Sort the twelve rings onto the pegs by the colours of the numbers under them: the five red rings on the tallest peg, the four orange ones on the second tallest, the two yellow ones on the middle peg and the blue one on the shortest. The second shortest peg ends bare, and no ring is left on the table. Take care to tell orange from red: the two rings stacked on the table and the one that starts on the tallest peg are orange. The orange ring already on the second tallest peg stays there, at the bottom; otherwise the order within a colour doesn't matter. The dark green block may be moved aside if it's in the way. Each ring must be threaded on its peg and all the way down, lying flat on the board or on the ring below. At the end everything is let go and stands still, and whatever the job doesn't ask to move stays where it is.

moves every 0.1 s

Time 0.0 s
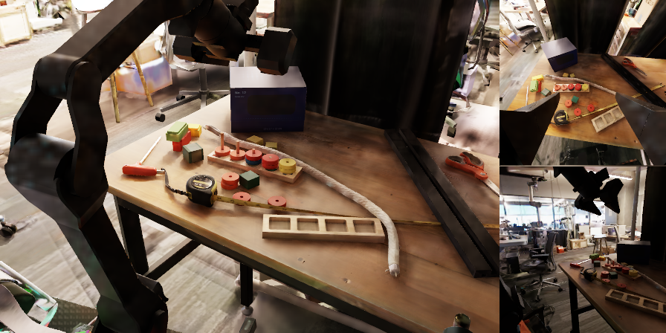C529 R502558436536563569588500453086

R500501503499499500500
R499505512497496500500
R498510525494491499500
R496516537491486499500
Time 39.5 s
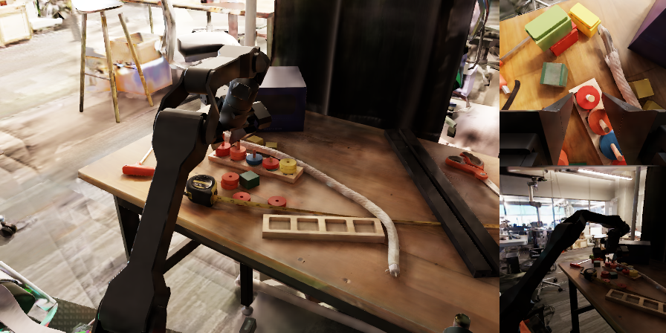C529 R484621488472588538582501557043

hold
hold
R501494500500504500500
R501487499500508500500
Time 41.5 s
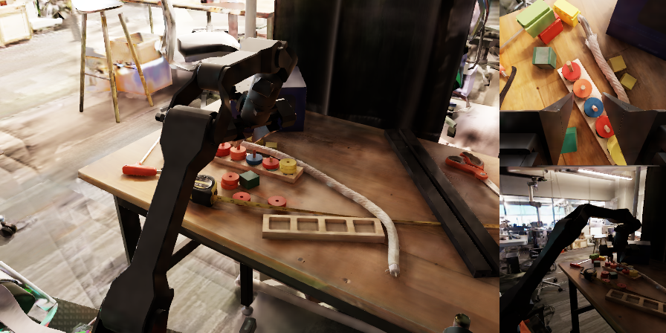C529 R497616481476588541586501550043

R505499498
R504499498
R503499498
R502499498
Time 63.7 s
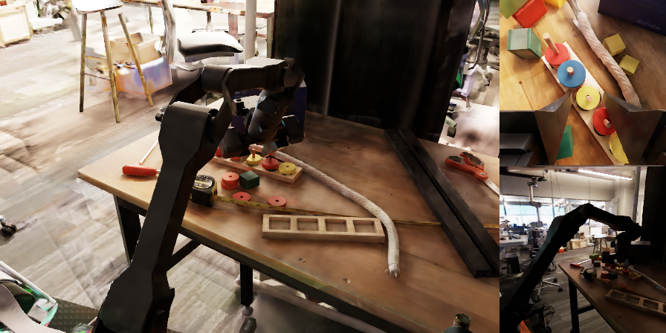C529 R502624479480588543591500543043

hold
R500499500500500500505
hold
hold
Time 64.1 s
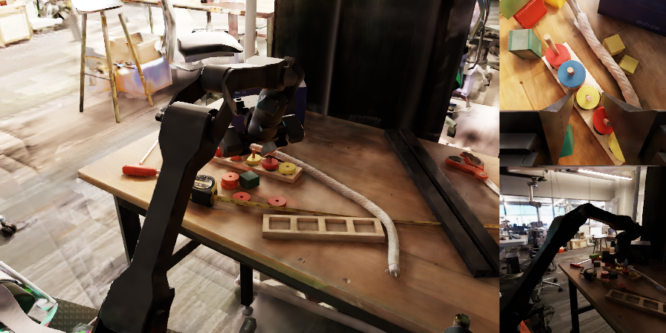C529 R502624479480588542591500542043

hold
R500494500
R501487499
R506489496
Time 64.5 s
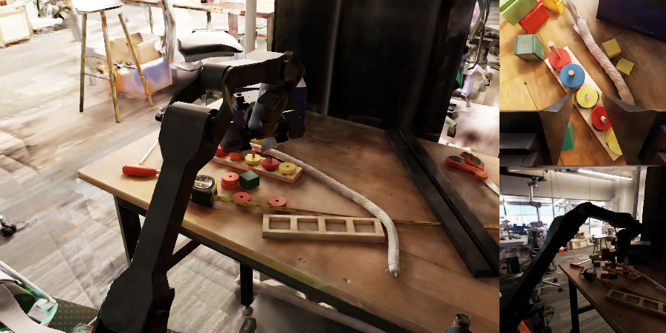C529 R502621479480588543591501542043

R510495494
R510500494
R510500495
R511501494
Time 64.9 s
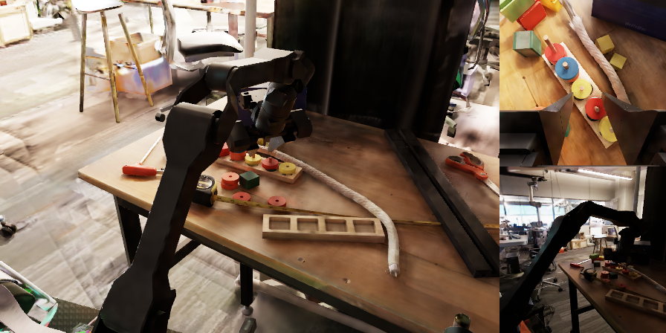C529 R506620476480588543591501542043

R509501495
R509502494
R509502494
R508502495
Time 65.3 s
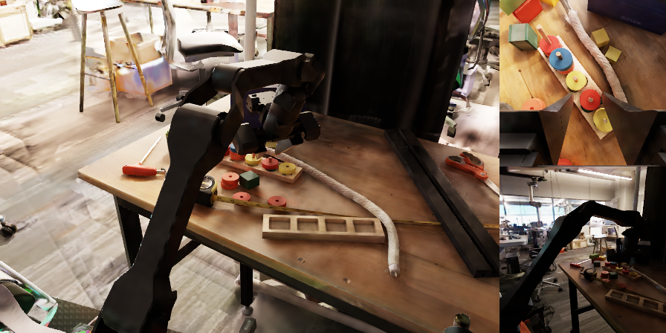C529 R510620474480588543591501542043

R510501495
R508502495
R507502495
R507502496
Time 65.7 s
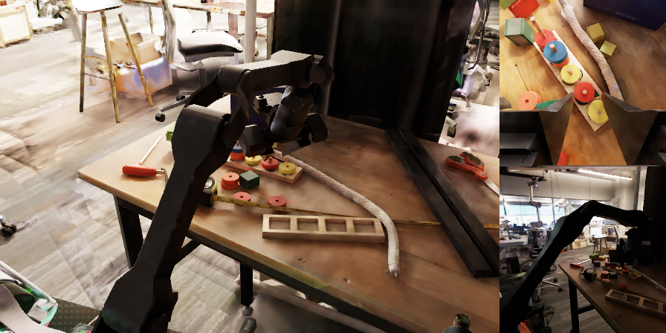C529 R513620472480588543591501542043

R506502496
R505501497
R506501497
R505501498
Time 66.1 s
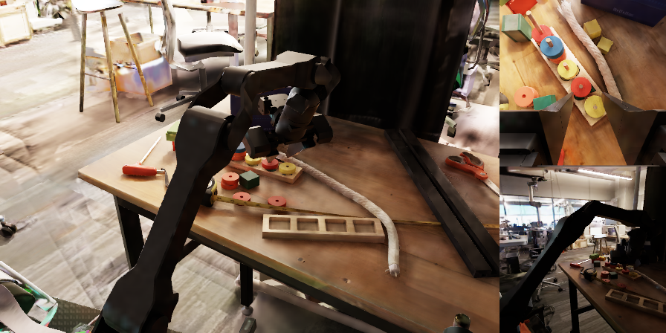C529 R516620471479588543591501542043

R504502498
R503501498
R503501498
R503501498
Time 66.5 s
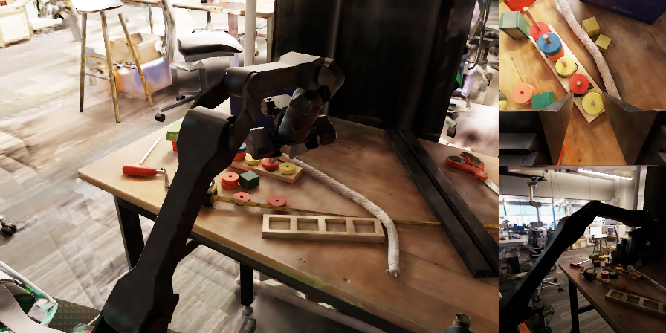C529 R517620470479588543591501542043

R503501498
R504501498
R504501498
R504501498
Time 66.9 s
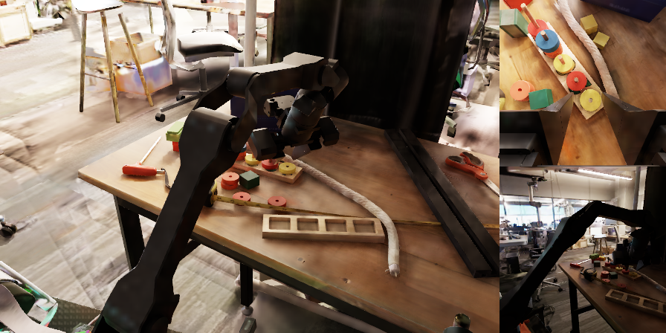C529 R518620469479588543591501542043

R504502498
R503501498
R503501497
R503501498
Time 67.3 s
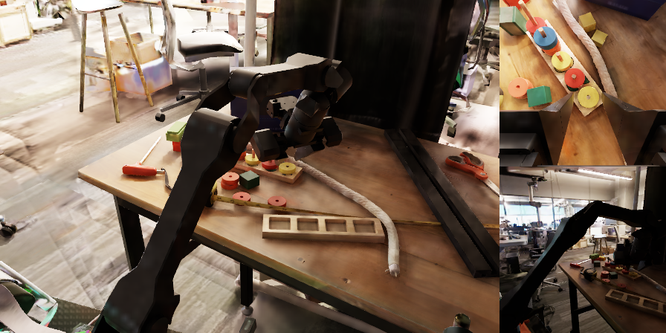C529 R520620468479588543591501542043

R502501499
hold
hold
hold
R500503500
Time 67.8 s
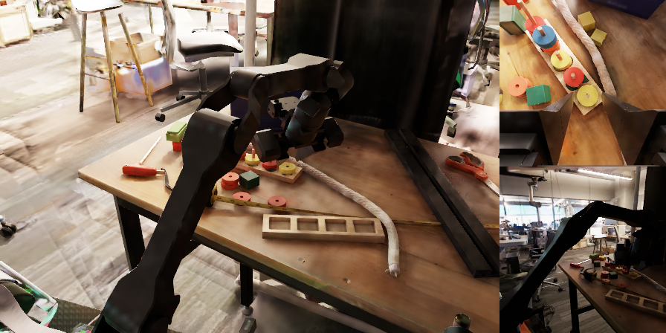C529 R520621468479588543591501542043

R500504501
R499506500
R499504500
R500503500
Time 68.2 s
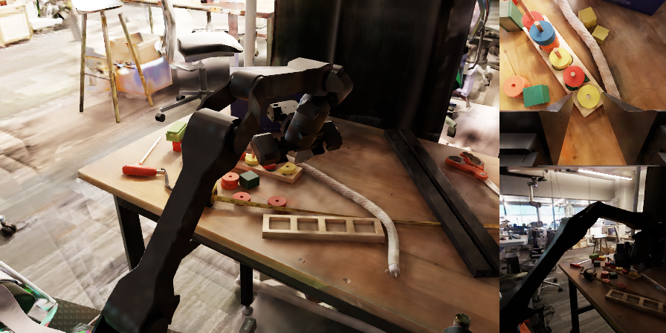C529 R520623468479588543591501542043

R500501501
R500503500
R500506499
R501505500
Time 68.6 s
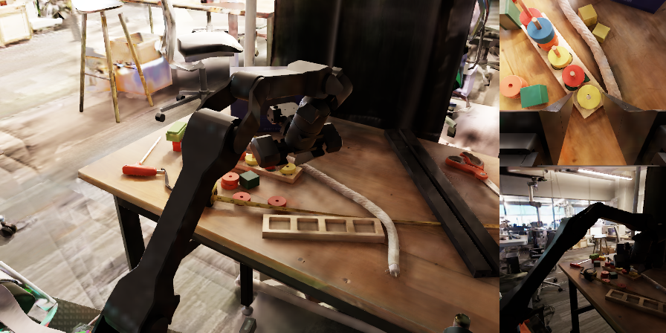C529 R520624468479588543591501542043

R500502500
hold
hold
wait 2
R500500500500500500483
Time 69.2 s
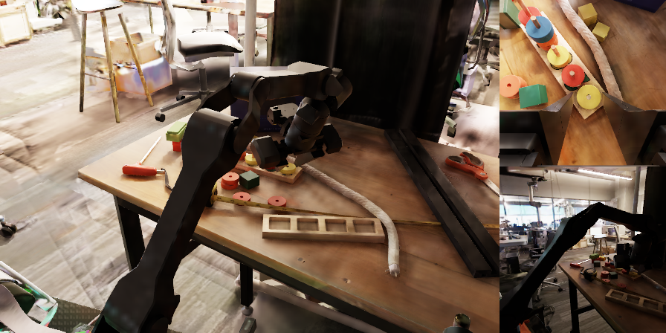C529 R520624468479588543591501542039

R500501500500500500483
R501500500500500500493
R500500500500500500494
R500500500500500500494
R499501500500500500494
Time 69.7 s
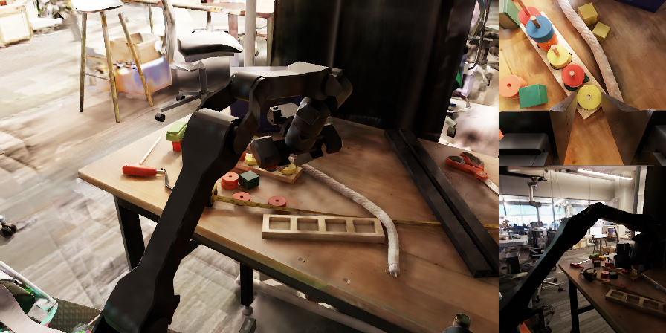C529 R520624468479588543591501542033

R499492500500500500504
R500485499
R497481502
R494482503
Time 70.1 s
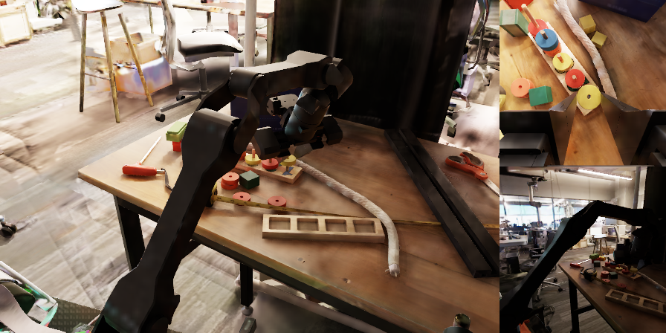C529 R519619469479588543591501542033

R490488505
R489492506
R491494506
R490495506
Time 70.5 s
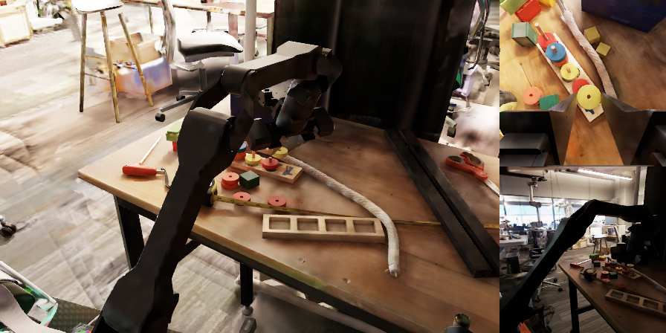C529 R515616471479588542590501543033

R488496506
R489497505
R491498506
R491499505
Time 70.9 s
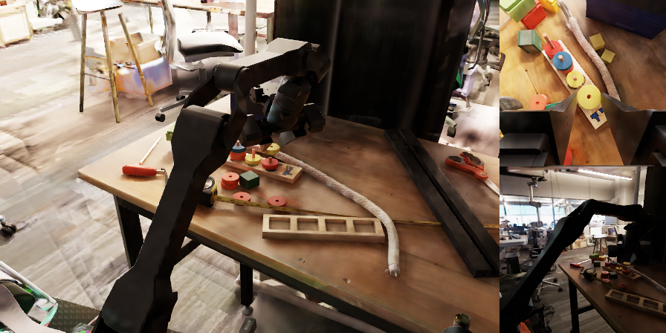C529 R511615473479588542590501543033

R492498505
R493499504
R493499504
R494500504
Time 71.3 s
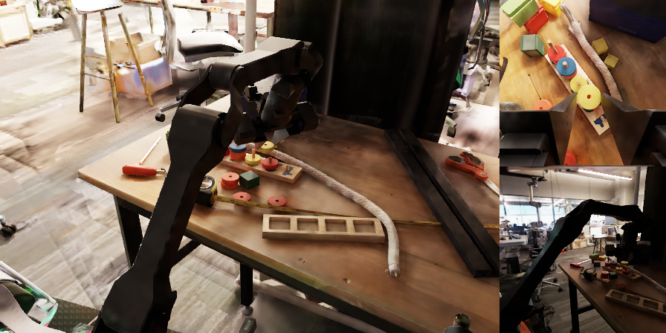C529 R508615475479588542591501542033

R494500503
R494500503
R495500502
R495500503
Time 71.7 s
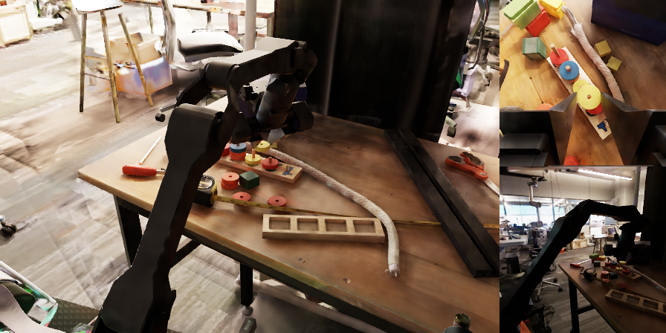C529 R506615476479588542591501542033

R497500502
R496501502
R497501501
R497501502
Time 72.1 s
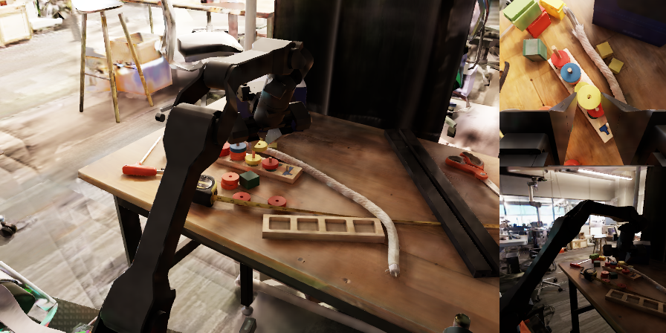C529 R505615477479588542591501542033

R497500502
R496500502
R496501502
R496501502
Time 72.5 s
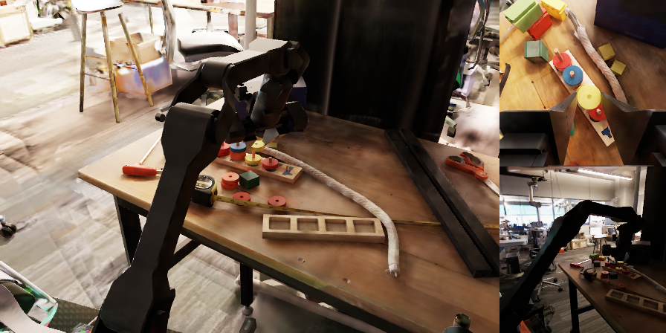C529 R503616478479588542591501542033

R496500502
R497500502
R499501501
hold
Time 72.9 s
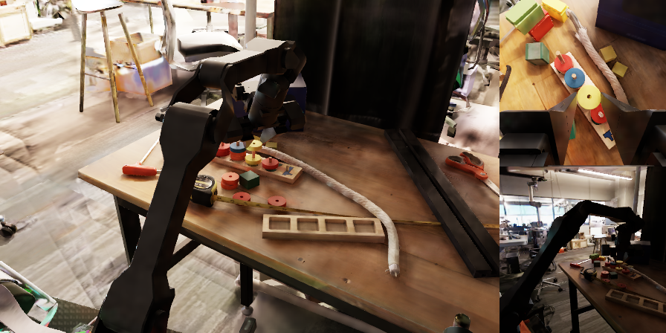C529 R502616478479588542591501543033

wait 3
R499500501
hold
R499502500
R500503500
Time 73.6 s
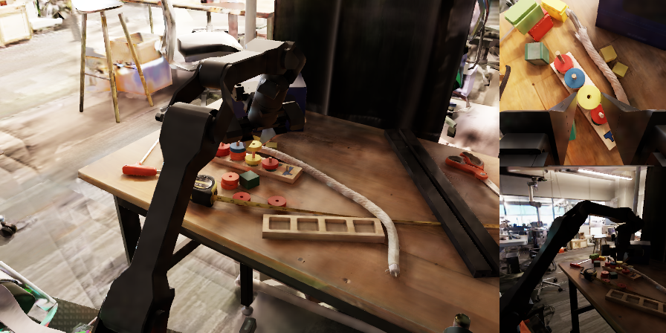C529 R502616479479588542591501542033

R500503500
R500503500
R500504501
R500503500
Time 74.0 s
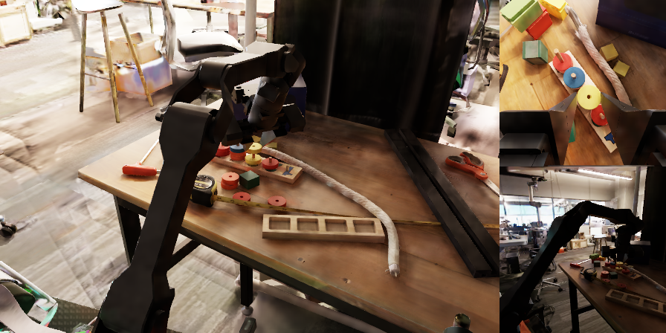C529 R502617479479588542591501542033

R500503500
R500504500
R500504500
R500504500
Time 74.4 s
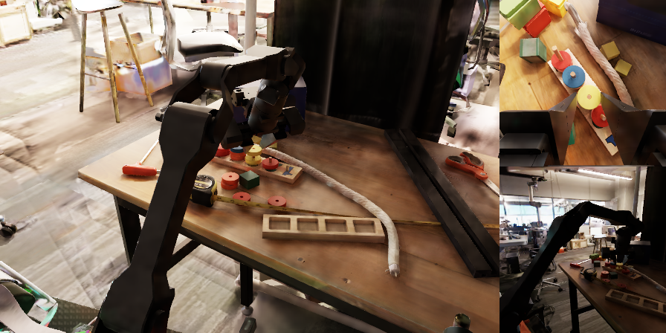C529 R502619479479588542591501542033

R500504500
R499504501
R500504500
R500504500
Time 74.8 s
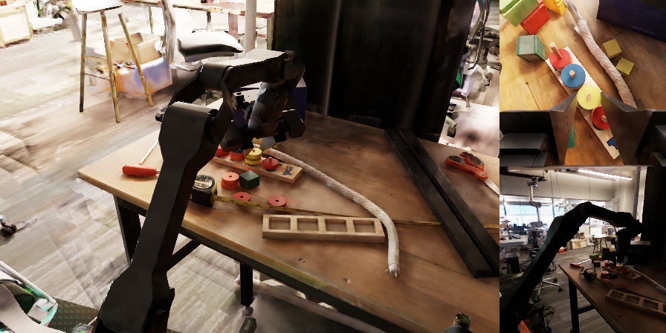C529 R502621479479588542591501542033

R500504500
R500502500
hold
hold
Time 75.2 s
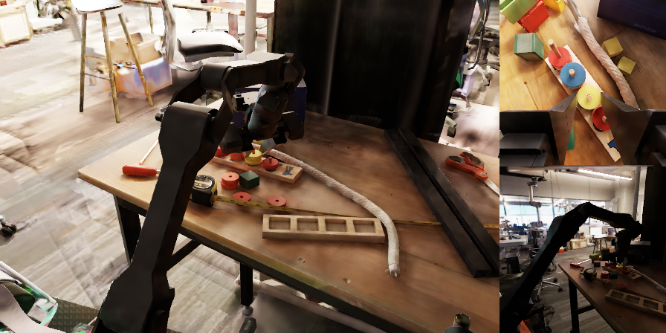C529 R502622478479588542591501542033

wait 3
R500500500500500500514
R500500500500500500511
R500500500500500500507
hold
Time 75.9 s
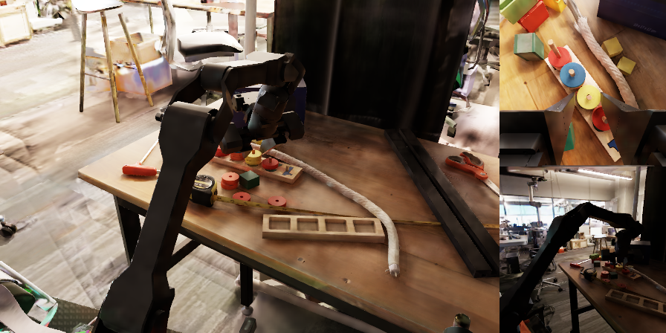C529 R502622478480588542591501542041

R500500500500500500505
hold
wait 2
R500492500
R500484500
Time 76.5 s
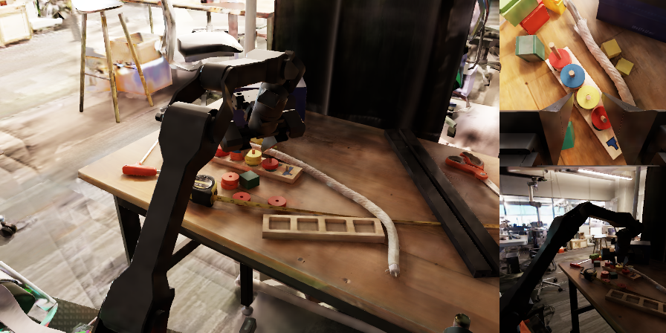C529 R502619479480588543591500542043

R496481502
R493484503
R492491504
R493497504
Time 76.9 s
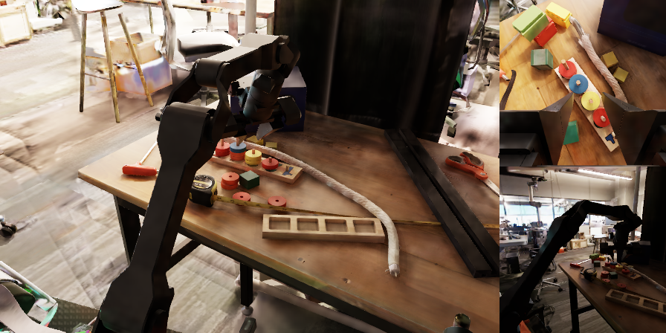C529 R499614480480588543590500543043

R494500503
R495500503
R496499503
R496499503
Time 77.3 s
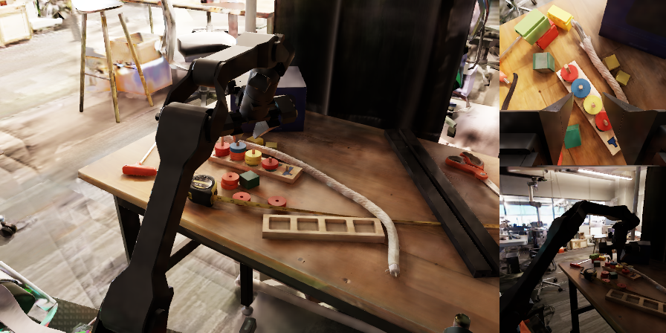C529 R497613481480588543591500542043

R497500502
R497501501
R497501501
R497501502
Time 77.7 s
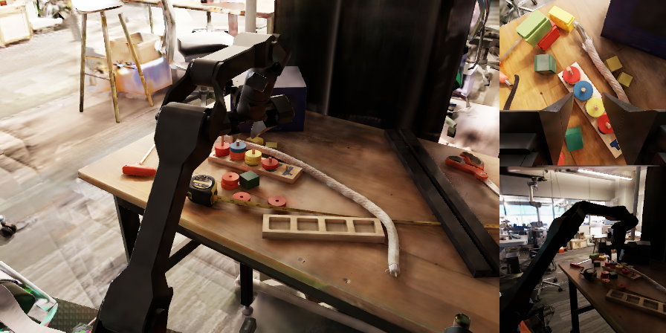C529 R496613482480588542591501542043

R497500503
R496501503
R496502502
R496501502
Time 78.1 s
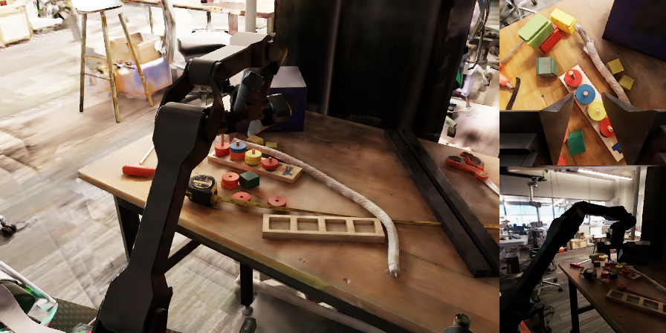C529 R494613483480588542591500542043

R497501502
R496501502
R497500501
hold
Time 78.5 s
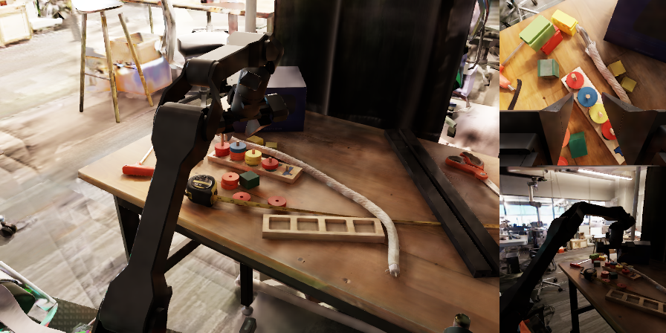C529 R493613483480588542591500543043

hold
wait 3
R500502500
R501504500
R500505500
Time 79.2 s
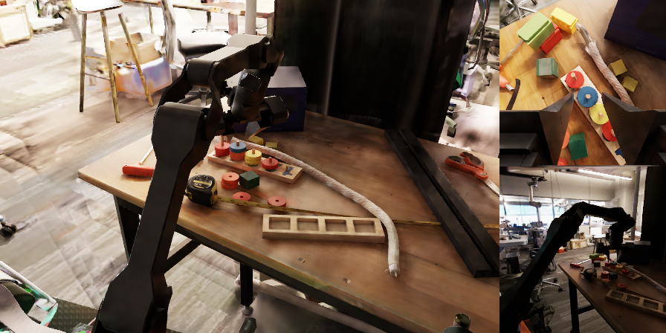C529 R493615483480588542591501542043

R500505500
R500504500
R500504500
R500504500
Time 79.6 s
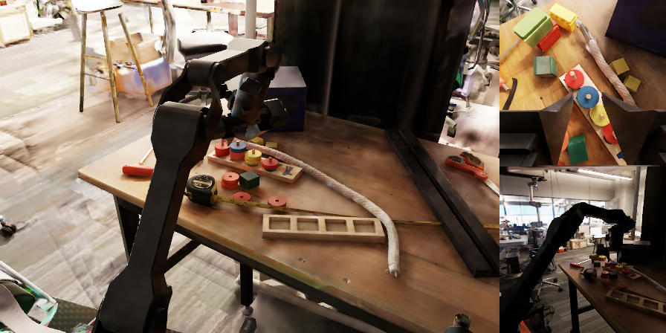C529 R493617483480588542591501542043

R500503500
R500504500
R500504500
R500504500
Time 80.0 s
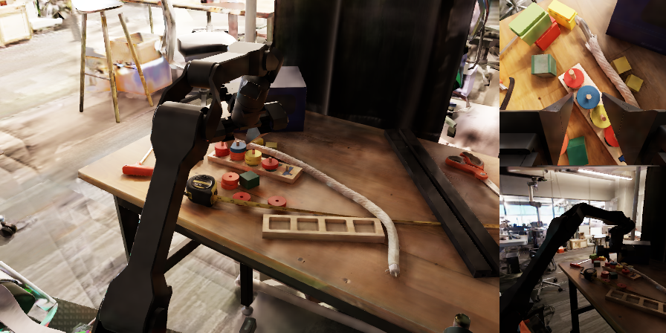C529 R493618483480588542591501542043

R500504500
R500503500
hold
hold
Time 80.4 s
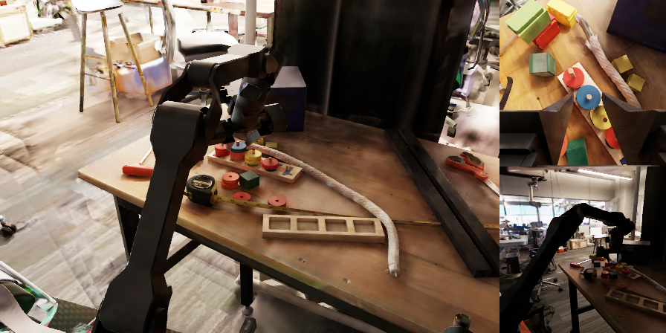C529 R493619483480588542591501542043

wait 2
R500499500501500500483
R500500500500500500483
R500500500500500500493
R500500500500500500494
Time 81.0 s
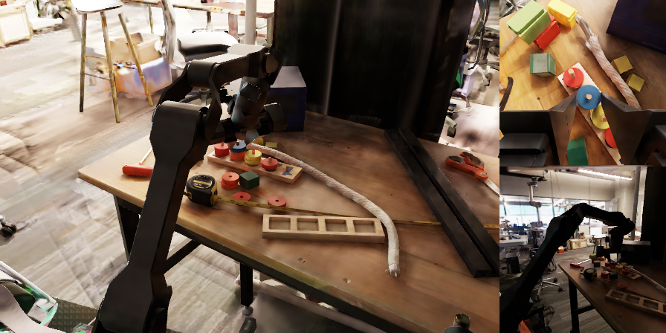C529 R493619483480588542591500542033

R501501500500500500494
R500499500500500500494
R500489500500500500504
R499479500
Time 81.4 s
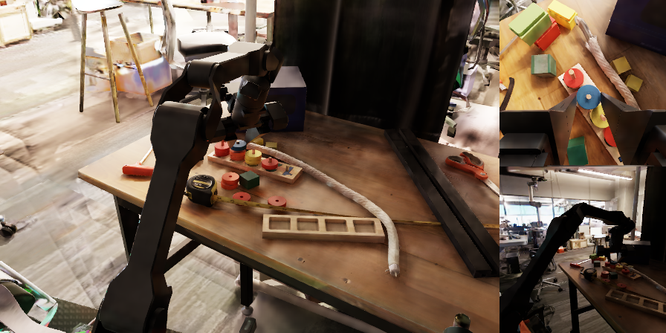C529 R493616483480588542591500542033

R502475498
R505475496
R511480494500505500500
R515482492500510500500
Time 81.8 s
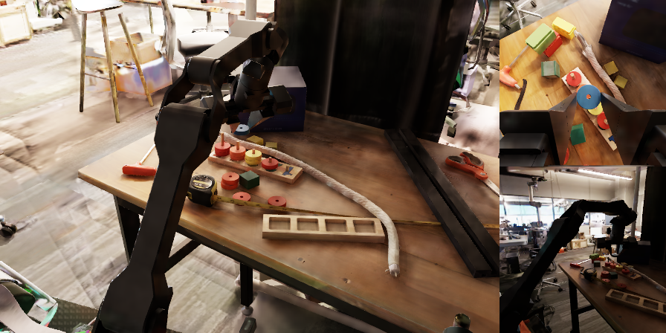C529 R496607482481588543592500539033

R510491494500507501500
R504496498
hold
hold
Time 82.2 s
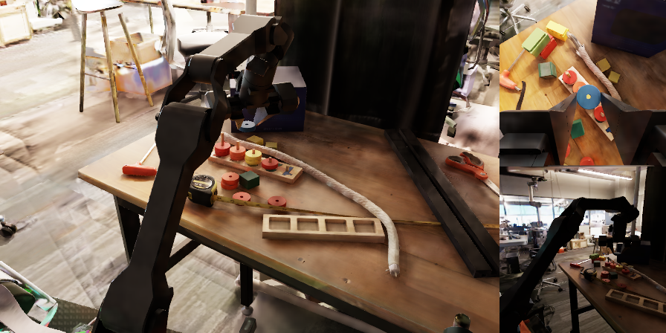C529 R498605481483588544594501534033

hold
hold
R507505497
R524515490499497499500
R543527479499495499500
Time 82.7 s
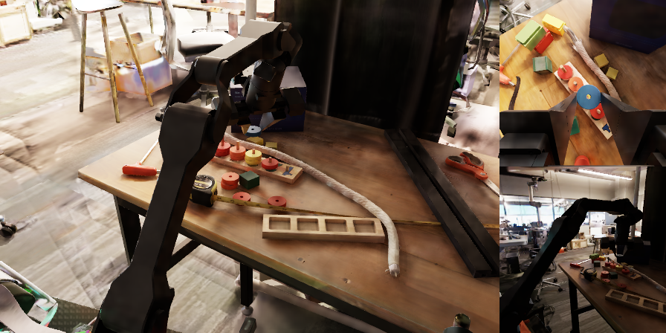C529 R504609478482588543593501536033

R553531471500494499500
R547530471500495500500
R530520480500496500500
R512509491
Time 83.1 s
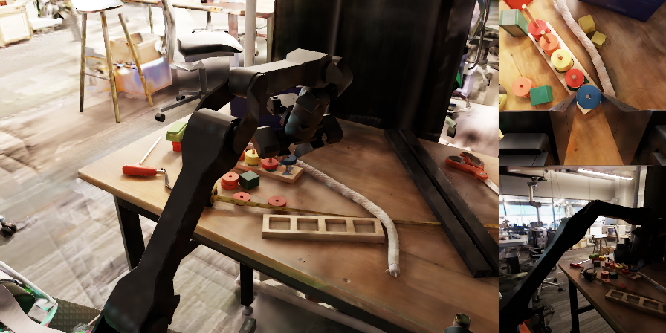C529 R520619468480588542591501542033

R501502498
hold
hold
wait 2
R500502500
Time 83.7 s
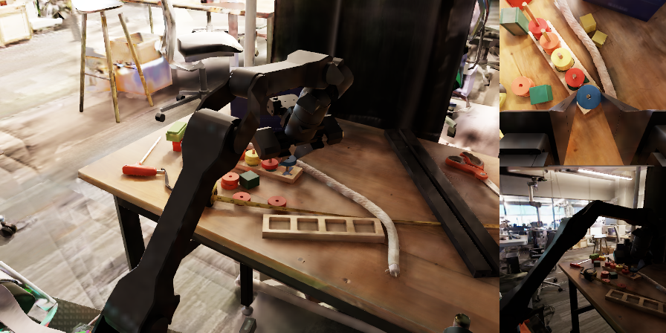C529 R520619468479588542590501543033

R500503500
R499503500
R499504500
R500504500
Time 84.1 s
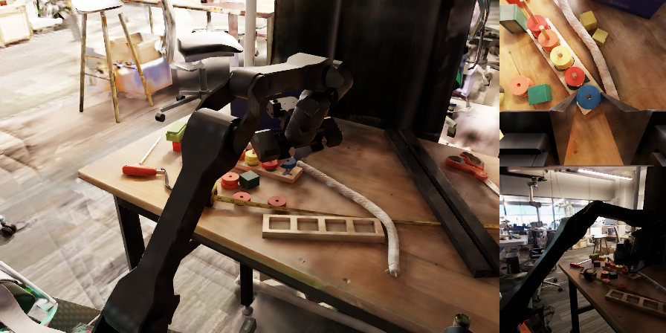C529 R520621468479588542590501543033

R500504500
R500503500
R500504500
R500504500
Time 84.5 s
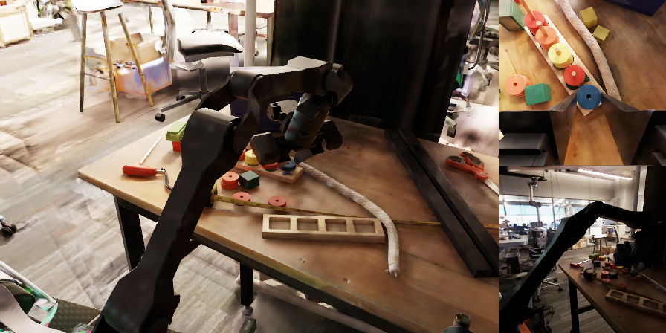C529 R520622468479588542590501543033

R500504501
R500504500
R500504501
R499502500
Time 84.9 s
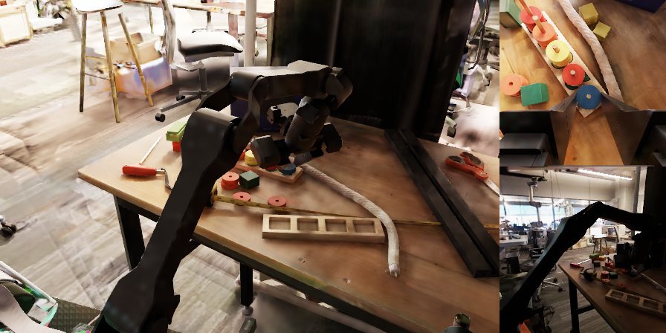C529 R520624468479588542590501543033

hold
hold
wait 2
R500500500500500500514
R500500500500500500511
